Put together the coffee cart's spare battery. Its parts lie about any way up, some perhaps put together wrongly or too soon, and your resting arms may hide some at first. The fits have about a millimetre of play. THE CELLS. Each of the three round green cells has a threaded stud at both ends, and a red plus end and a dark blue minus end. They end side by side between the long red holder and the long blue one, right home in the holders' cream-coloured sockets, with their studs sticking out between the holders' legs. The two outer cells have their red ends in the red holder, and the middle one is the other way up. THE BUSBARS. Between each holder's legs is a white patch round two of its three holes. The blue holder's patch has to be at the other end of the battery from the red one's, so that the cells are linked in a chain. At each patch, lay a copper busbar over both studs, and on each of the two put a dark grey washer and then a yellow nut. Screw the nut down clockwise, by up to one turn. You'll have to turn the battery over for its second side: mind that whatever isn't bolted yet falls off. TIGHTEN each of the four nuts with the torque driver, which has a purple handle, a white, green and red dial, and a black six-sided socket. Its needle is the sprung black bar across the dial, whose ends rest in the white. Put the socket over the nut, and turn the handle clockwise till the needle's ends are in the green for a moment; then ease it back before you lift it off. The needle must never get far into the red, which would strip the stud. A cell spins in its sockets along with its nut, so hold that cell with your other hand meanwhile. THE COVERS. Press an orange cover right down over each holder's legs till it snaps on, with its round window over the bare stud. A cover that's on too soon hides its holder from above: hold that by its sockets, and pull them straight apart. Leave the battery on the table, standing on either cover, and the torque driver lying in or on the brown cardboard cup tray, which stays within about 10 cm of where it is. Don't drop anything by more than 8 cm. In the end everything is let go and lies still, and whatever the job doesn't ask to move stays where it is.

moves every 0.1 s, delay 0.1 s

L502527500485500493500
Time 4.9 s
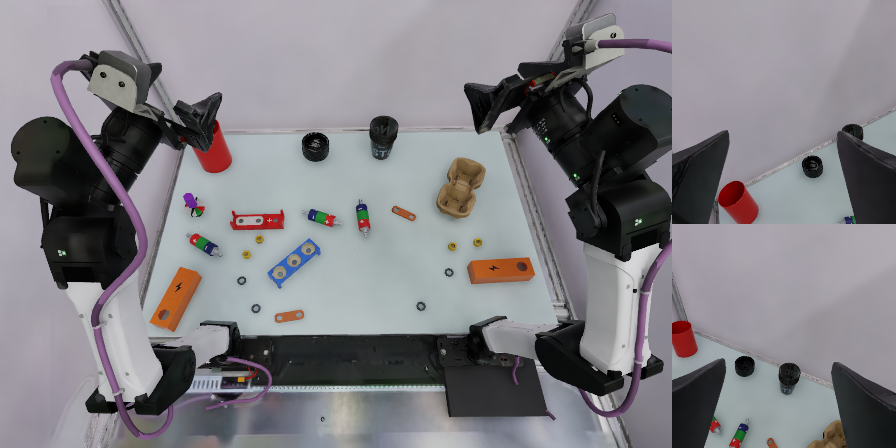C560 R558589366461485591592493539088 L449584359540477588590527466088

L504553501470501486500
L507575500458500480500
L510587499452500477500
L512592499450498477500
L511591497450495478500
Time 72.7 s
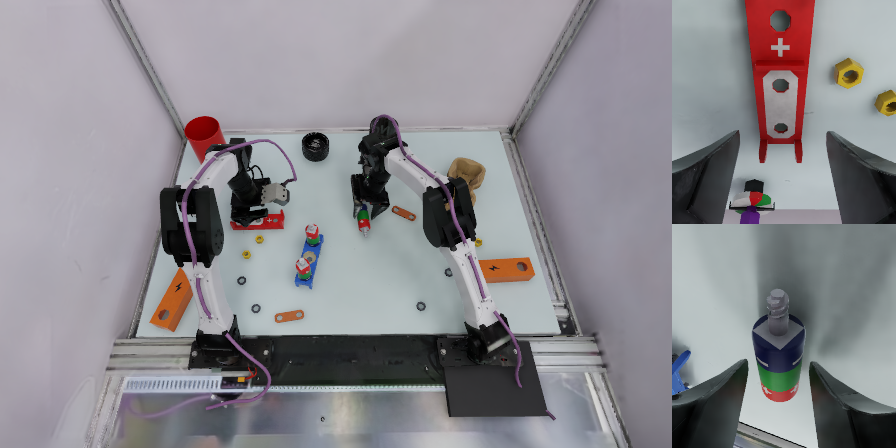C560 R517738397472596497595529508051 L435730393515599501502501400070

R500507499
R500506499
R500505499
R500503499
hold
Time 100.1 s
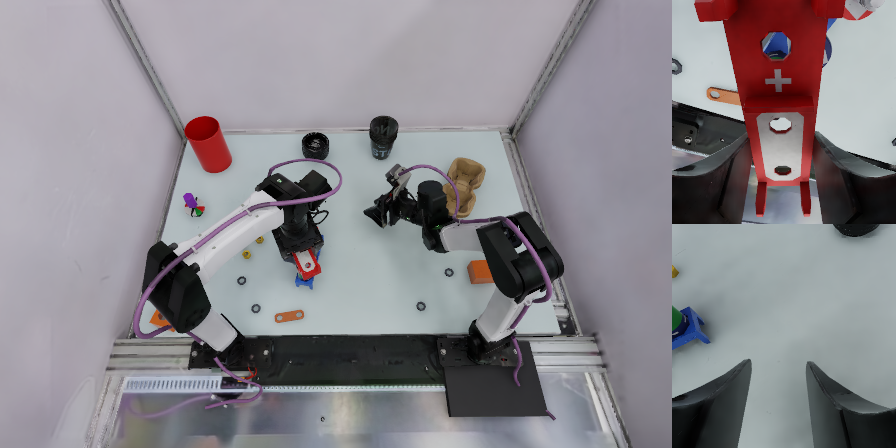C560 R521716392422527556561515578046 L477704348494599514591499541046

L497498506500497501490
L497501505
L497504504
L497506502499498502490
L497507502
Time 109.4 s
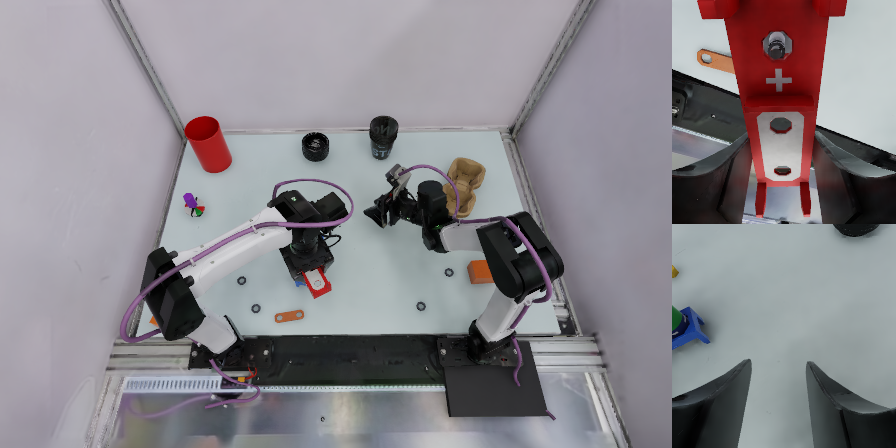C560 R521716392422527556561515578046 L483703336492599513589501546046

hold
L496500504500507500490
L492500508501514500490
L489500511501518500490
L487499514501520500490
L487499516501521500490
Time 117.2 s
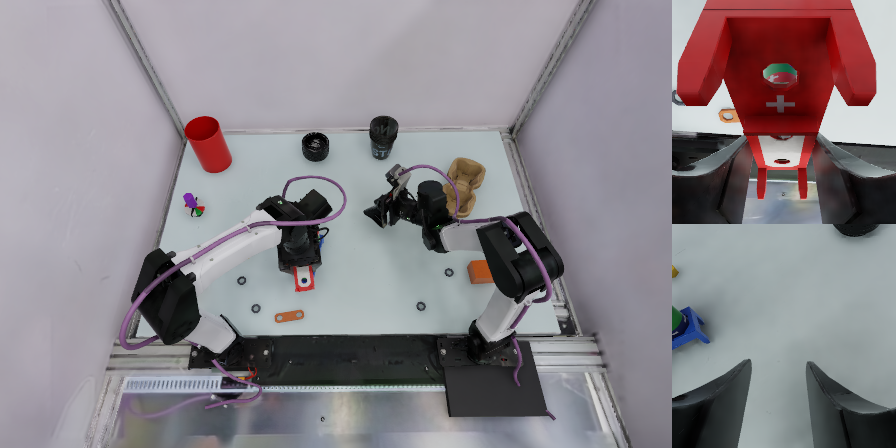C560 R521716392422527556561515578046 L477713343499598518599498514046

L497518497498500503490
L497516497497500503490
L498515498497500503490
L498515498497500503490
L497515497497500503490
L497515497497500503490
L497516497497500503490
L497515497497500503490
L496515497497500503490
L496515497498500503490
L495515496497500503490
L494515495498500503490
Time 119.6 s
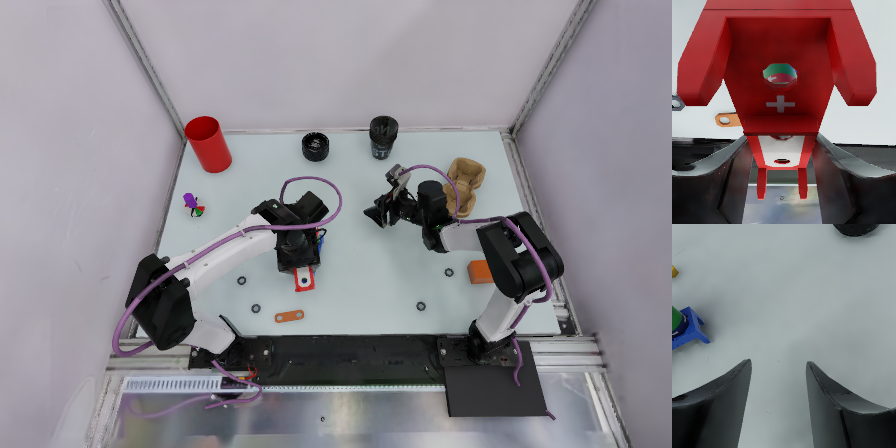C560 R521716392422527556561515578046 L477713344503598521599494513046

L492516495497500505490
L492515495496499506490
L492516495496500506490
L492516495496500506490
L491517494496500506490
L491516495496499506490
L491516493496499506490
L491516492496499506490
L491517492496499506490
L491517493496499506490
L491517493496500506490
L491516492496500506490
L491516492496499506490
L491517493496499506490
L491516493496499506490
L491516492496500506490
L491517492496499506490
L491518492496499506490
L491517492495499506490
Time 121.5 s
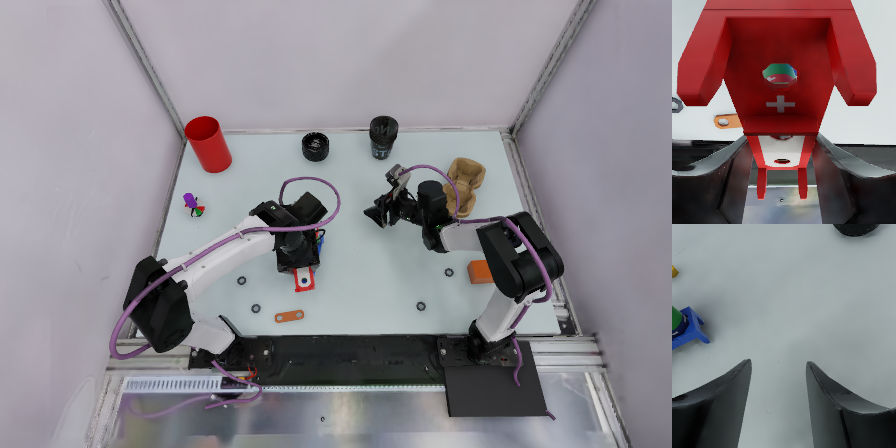C560 R521716392422527556561515578046 L477713344504597522599493513046

L491517492495500506490
L491517492495500507490
L491517492495499506490
L491517492495499506490
L491517492495499506490
L491517492495499506490
L491518492495499507490
L490513491494499507490
L489509490494499508490
L489505490494499508490
L489502490493499508490
L491497492494499508490
L493493493495500507490
L494490494496499506490
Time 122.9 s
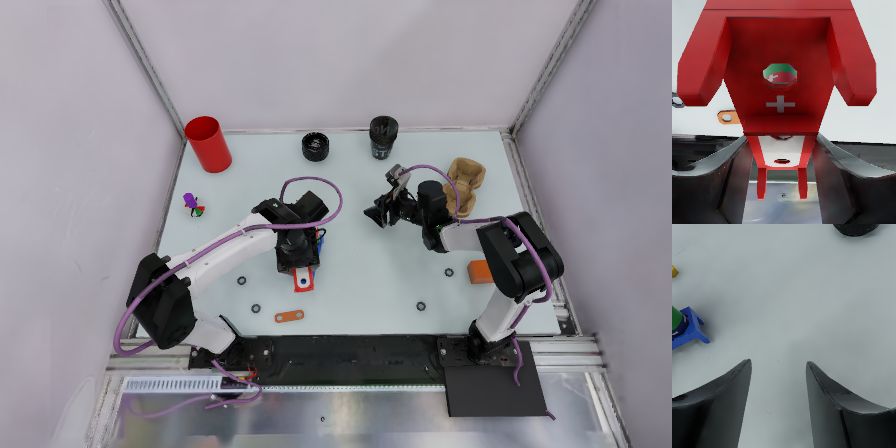C560 R521716392422527556561515578046 L477713343502598519599495513046

L495487495497499505490
L498483498499500502490
L502480501501500500490
L503481502
L505482504503500498490
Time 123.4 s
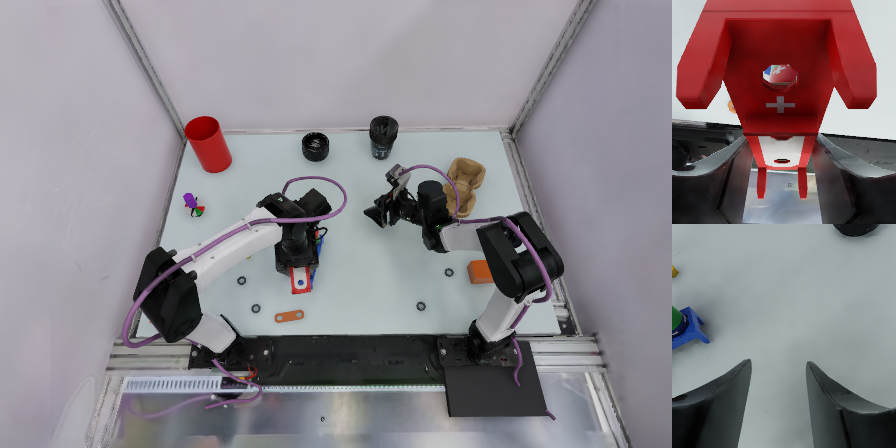C560 R521716392422527556561515578046 L475713341496599513599502513046

L507483506505500497490
L508483507506500496490
L508483508506500496490
L508483508506499496490
L507485508506499496490
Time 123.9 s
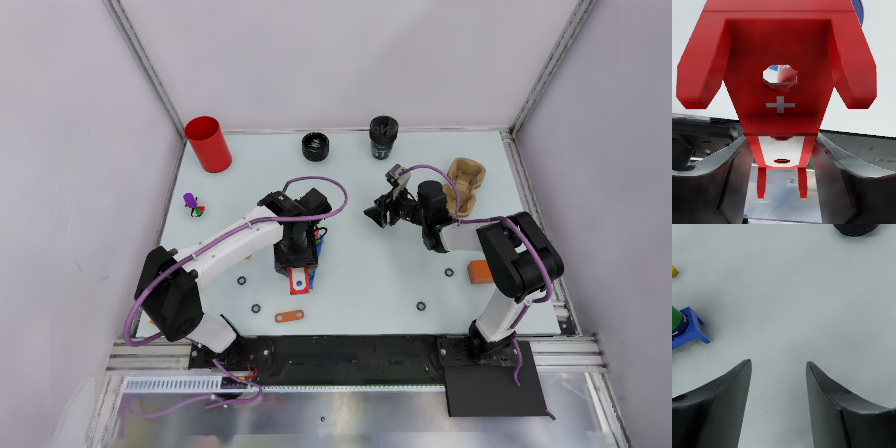C560 R521716392422527556561515578046 L474711341495599512599504513046

L504489505504499497490
L501494502503499499490
L501495501
L501497501
hold
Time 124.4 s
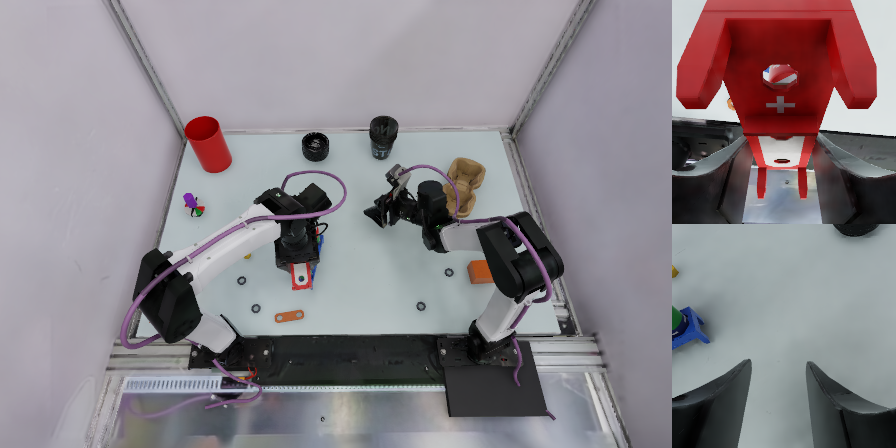C560 R521716392422527556561515578046 L476708343497599515599501513046

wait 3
L500500500
L499503499
L499506499
L499508499
L499509499
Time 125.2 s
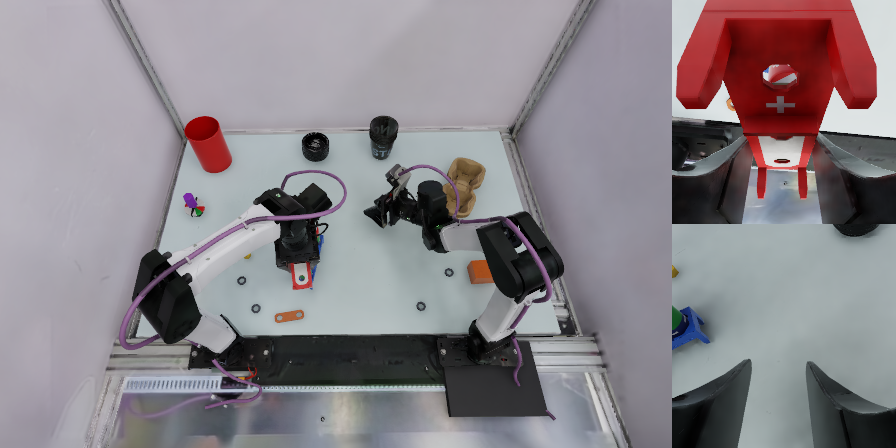C560 R521716392422527556561515578046 L476708343497599516599501514046

L499509499
L498509499
L498508499
L498508498
L498508498
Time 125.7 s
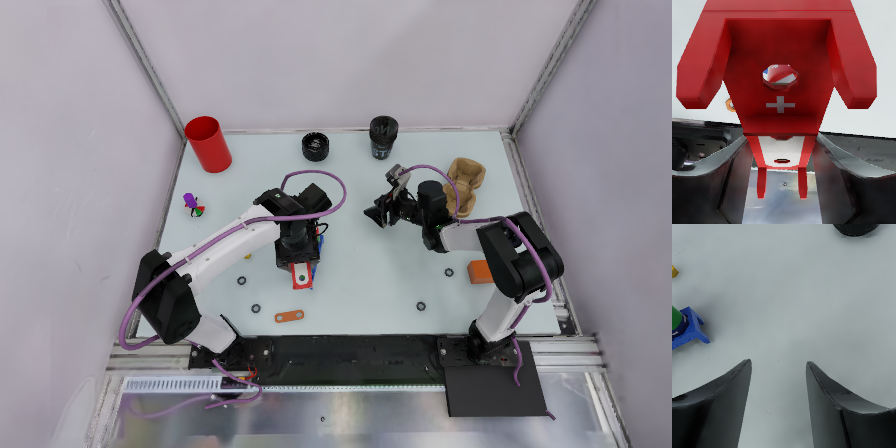C560 R521716392422527556561515578046 L476708343497599517599500514046

L499507499
L500504500
L501502501
hold
hold
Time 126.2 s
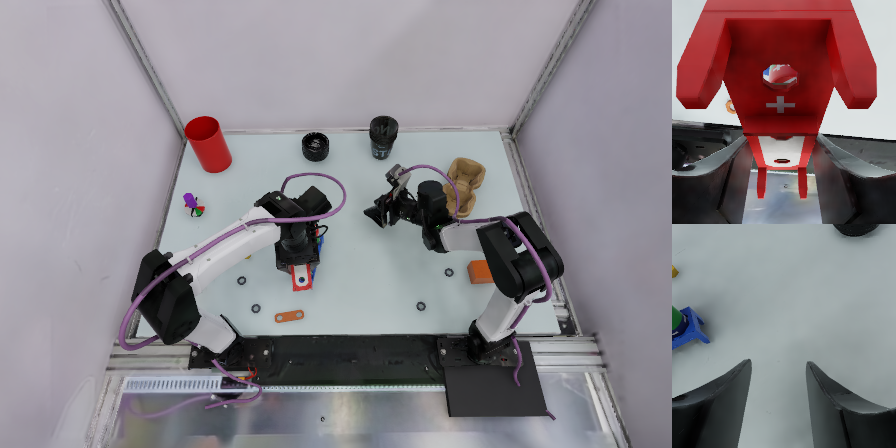C560 R521716392422527556561515578046 L476710342497599516599501514046

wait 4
L500503500
L500505500
L500507500
L501507501
L501507501
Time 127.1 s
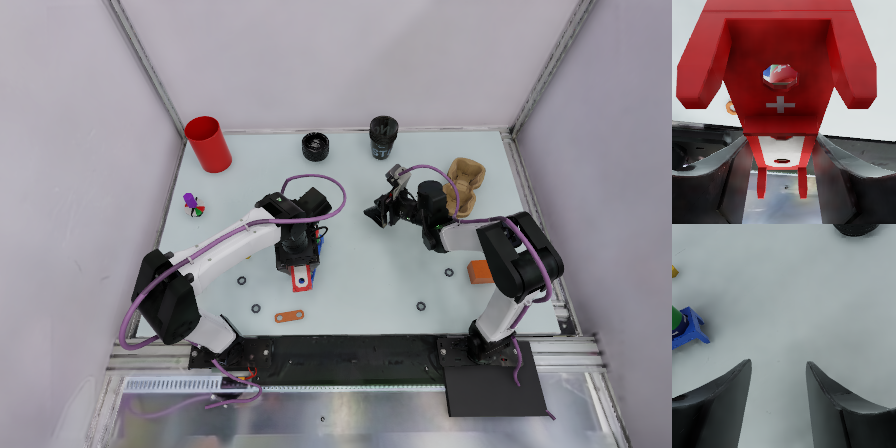C560 R521716392422527556561515578046 L475711342497599516599501514046

L501507501
L501505501
L501503501
L500503500
L499503500
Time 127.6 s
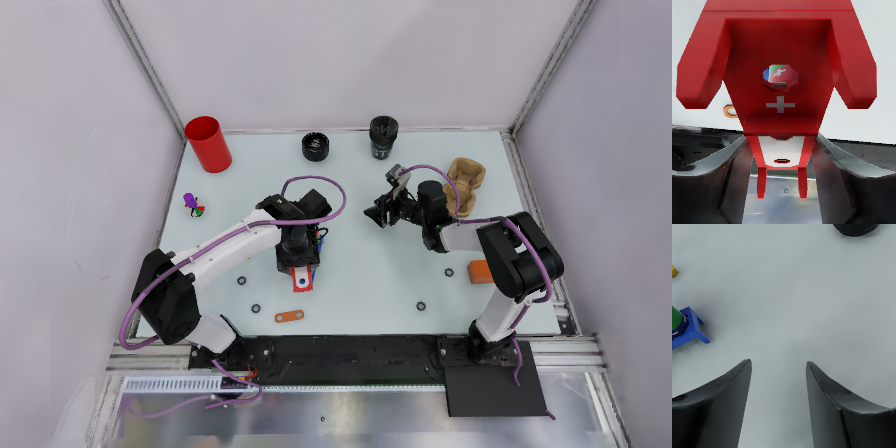C560 R521716392422527556561515578046 L476713343497599517599500514046

L499503499
L499503499
L499503499
L499503499
L499503499
L500504500
L500505500500501500490
L500509500
L500511500
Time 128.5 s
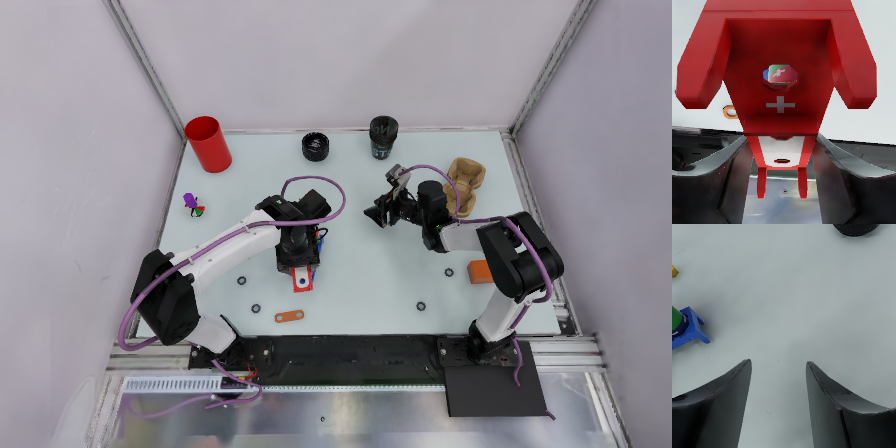C560 R521716392422527556561515578046 L476713343498598518599499514046

L500513500
L500516500
L499519499497500502490
L499521499496500503490
L499521499496500503490
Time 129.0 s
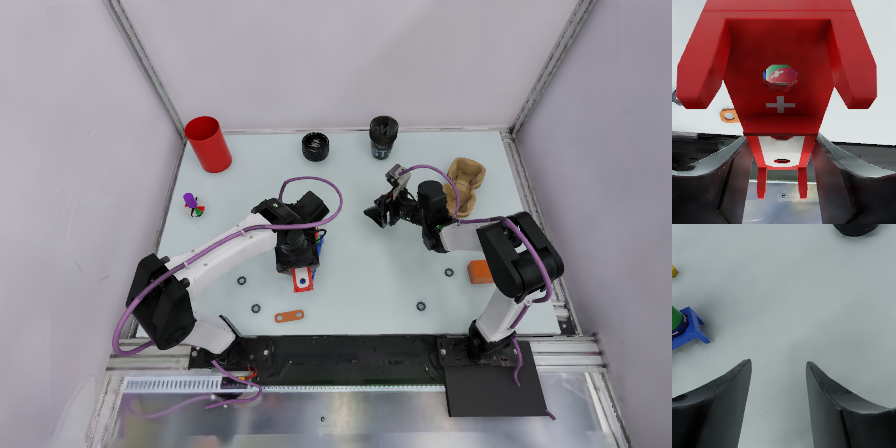C560 R521716392422527556561515578046 L476713343501598520599496514046

L499519499496500503490
L498519498496500504490
L498519497495500504490
L496519496495500505490
L494519494494500505490
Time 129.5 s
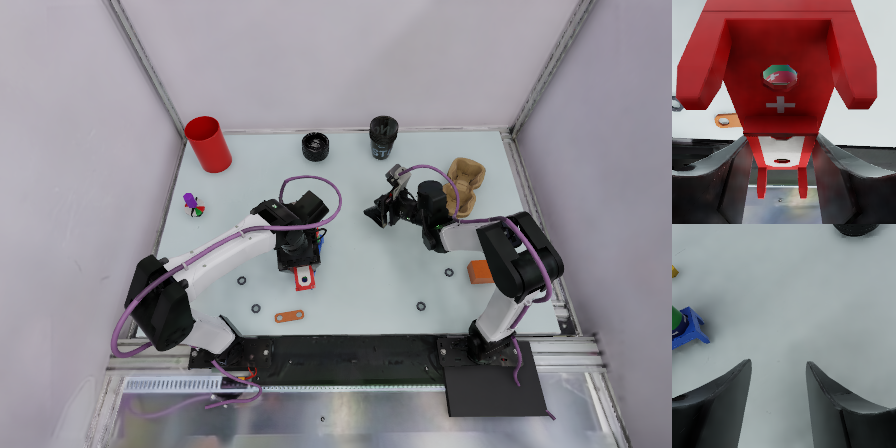C560 R521716392422527556561515578046 L477713344503597522599494514046

L494519494494500505490
L494519494494501506490
L494519494494501506490
L492514492493500506490
L490509490492500507490
L490504490492500507490
L491499490492500507490
L491494491493500507490
L492492492493500506490
L496487496496500504490
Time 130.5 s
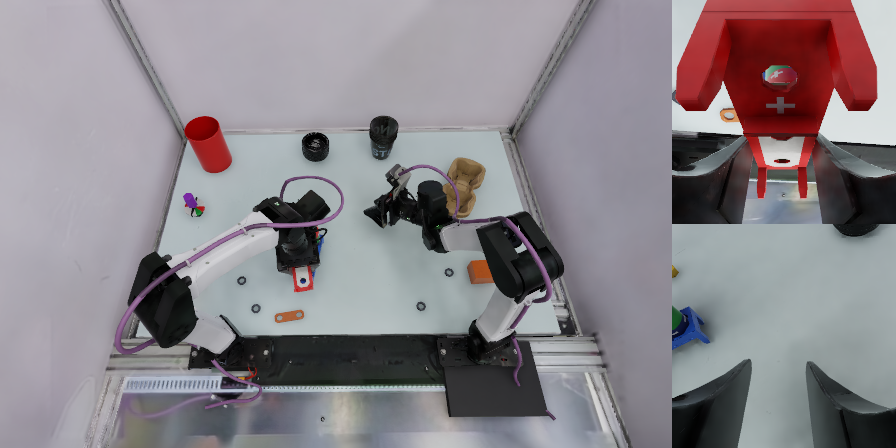C560 R521716392422527556561515578046 L476713343499598518599498514046

L501482501499500501490
L503482503
L503483503
L502487502
L502489502
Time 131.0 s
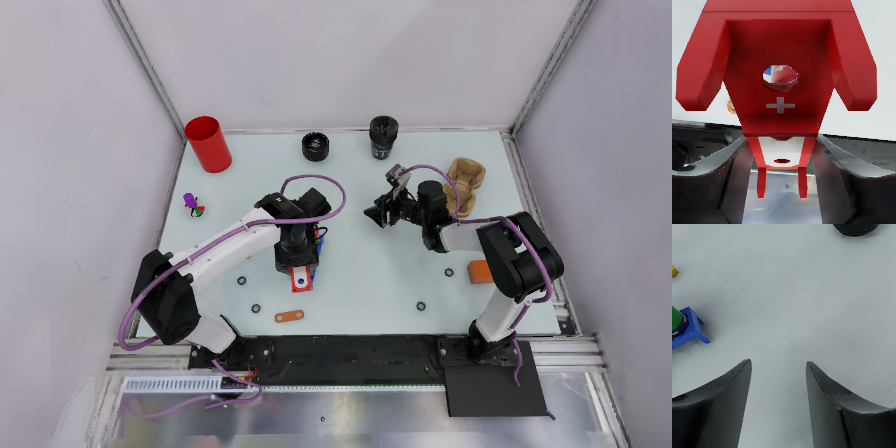C560 R521716392422527556561515578046 L475711342496599516599501514046

L502489503
L503489503
L503490503
L501494501
L500497500
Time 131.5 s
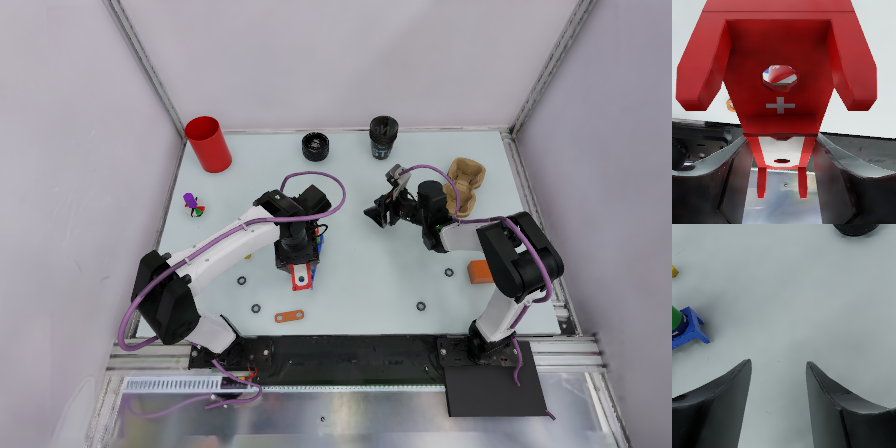C560 R521716392422527556561515578046 L476709342497599517599500514046

hold
hold
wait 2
L502500502
L503500503
L503501503
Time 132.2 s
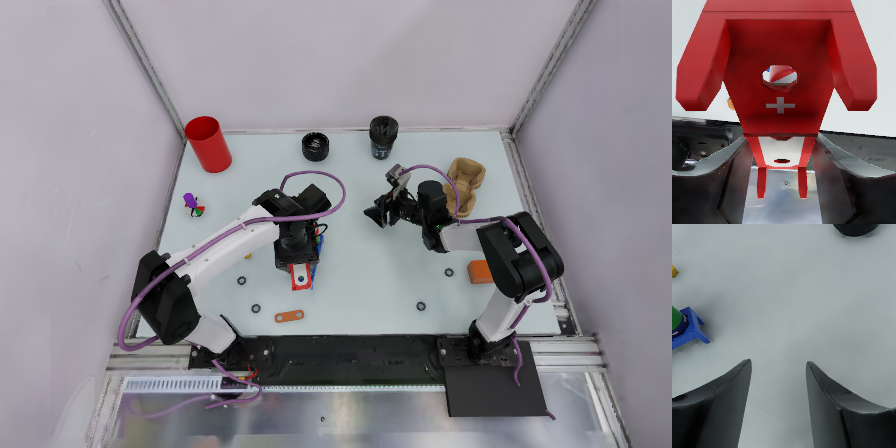C560 R521716392422527556561515578046 L476708342497599516599500514046

L502501502
L501504502
L501507501
L501509501
L501509501
L501509501
L500509500
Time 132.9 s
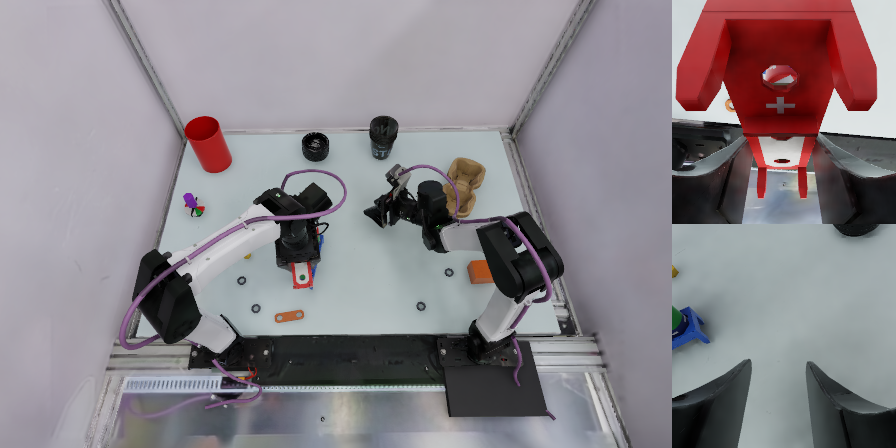C560 R521716392422527556561515578046 L476708343498599517599500514046

L499509499
L499509499
L499509499
L499507499
L500505500
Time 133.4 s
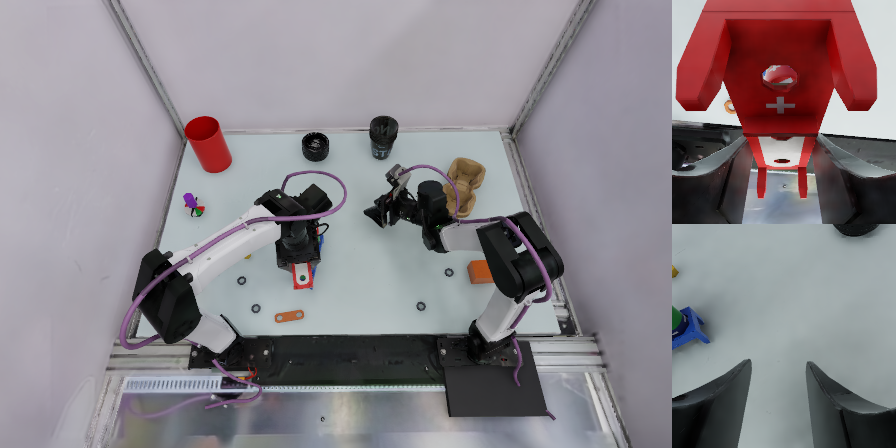C560 R521716392422527556561515578046 L476709343497599517599500514046

L500502500
hold
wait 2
L500502500
L500504500
L501506500
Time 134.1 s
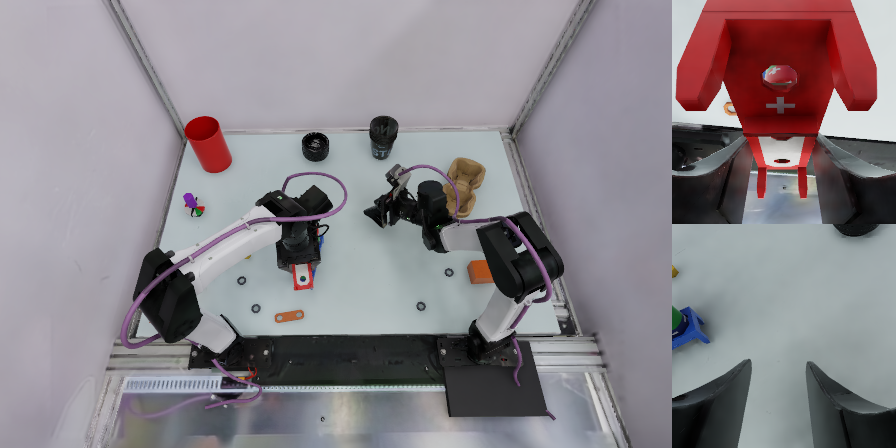C560 R521716392422527556561515578046 L476710343497599517599500514046

L501507501
L501507501
L500507500
L500505500
L500502500
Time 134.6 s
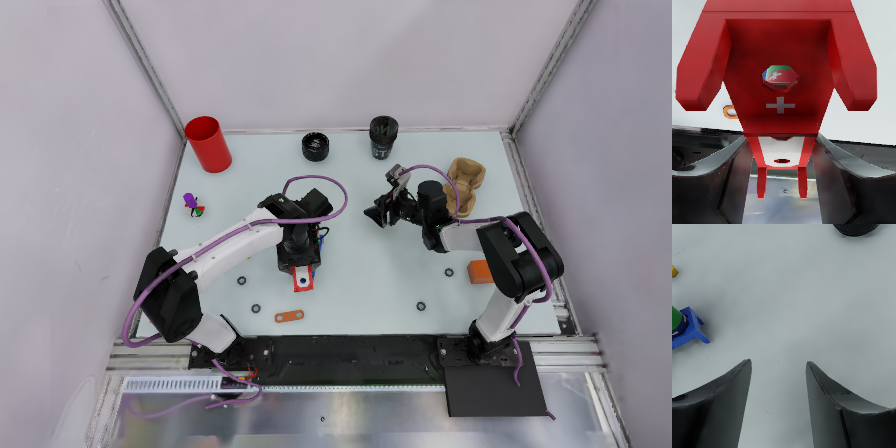C560 R521716392422527556561515578046 L476713343497599516599501514046

hold
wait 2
L500503500
L501506500
L501509500
L500512499
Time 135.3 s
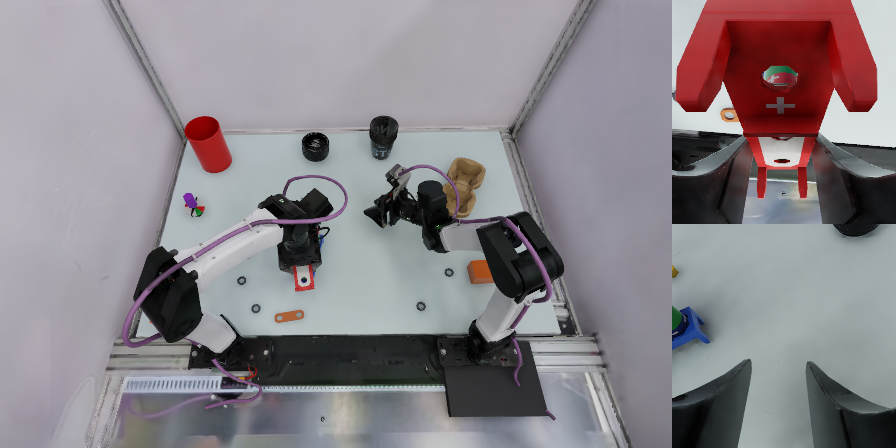C560 R521716392422527556561515578046 L477713344498598517599500514046

L499513499
L498515498
L498518497498501502490
L497519497497500502490
L496519496496500503490
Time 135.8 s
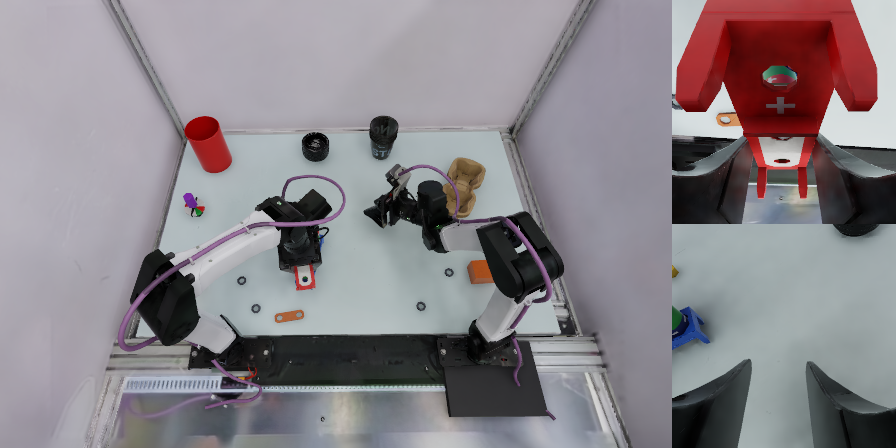C560 R521716392422527556561515578046 L477713344500598520599497514046

L496519495495500504490
L495519494495500505490
L494519494494500505490
L493519493494500505490
L493519493494500505490
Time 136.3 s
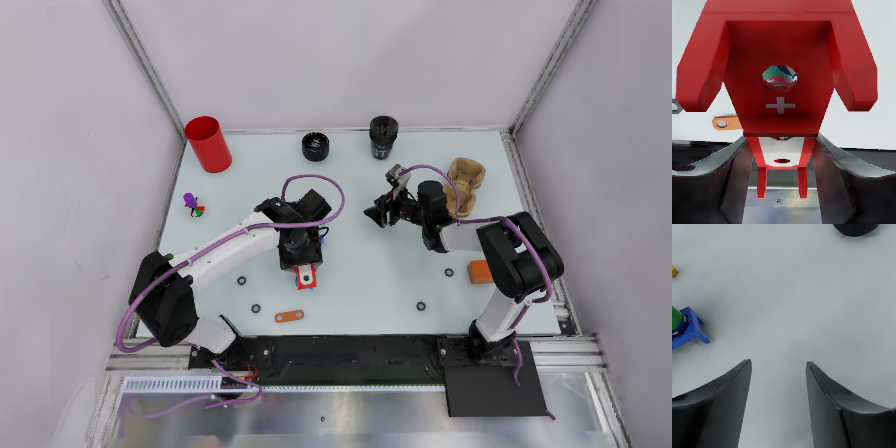C560 R521716392422527556561515578046 L478713345502598522599495514046

L493519492494500505490
L493519492494500506490
L491514490493500506490
L489509489492500507490
L490504489492500507490
L490499489492500507490
L493494492493500506490
L495489494495500504490
L498484498497500502490
L501479501500500500490
